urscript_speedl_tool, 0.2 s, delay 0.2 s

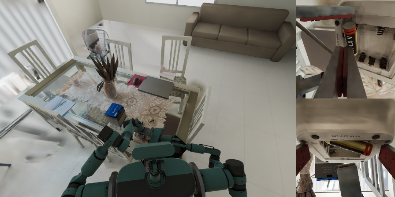R -52 1075 497, -83 46 33, -37 0 -93, 71. L -60 1055 496, 14 98 13, -92 8 38, 0. Camera 1130, -2 76 65, 100 3 0

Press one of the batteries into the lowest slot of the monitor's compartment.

speedl(in_tool([0.004, -0.002, 0.005, 0.00, 0.00, 0.00]), a=5) # right
rq_move(45) # right
speedl(in_tool([0.000, 0.000, 0.000, 0.00, 0.00, 0.00]), a=5) # left
rq_move(255) # left
